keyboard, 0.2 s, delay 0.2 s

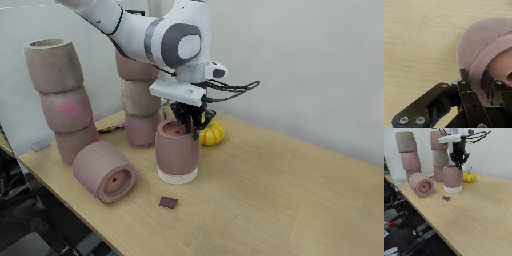R 1 391 602, 0 100 -1, -86 0 52, 22. Camera 556, 0 52 85, 100 0 0

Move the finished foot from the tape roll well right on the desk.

> x22
